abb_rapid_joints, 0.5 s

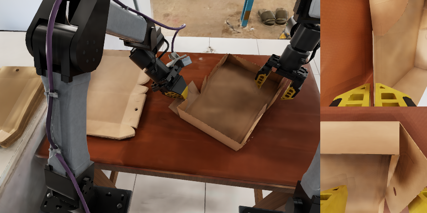R joints -5 129 101 -78 -11 23, 365 -230 28, -26 22 -94, -50 -87 -6, 59. L joints -13 123 79 -52 48 15, 323 27 28, -24 -71 -66, -33 -58 74, 1. Camera -84 -4 542, 57 15 -81, 15 -99 -8
T_ROB_R: MoveAbsJ [-5.0,129.1,100.7,-77.9,-11.0,22.8], vmax, fine, tool0;
T_ROB_R: g_MoveTo 59.1;
T_ROB_L: MoveAbsJ [-13.3,122.9,79.1,-52.3,48.3,15.4], vmax, fine, tool0;
T_ROB_L: g_MoveTo 1.3;

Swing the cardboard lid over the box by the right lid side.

T_ROB_R: MoveAbsJ [-5.2,129.6,101.0,-80.1,-8.0,23.6], vmax, fine, tool0;
T_ROB_R: g_MoveTo 60.4;
T_ROB_L: MoveAbsJ [-13.3,123.0,79.3,-52.5,47.3,15.5], vmax, fine, tool0;
T_ROB_L: g_MoveTo 0.0;
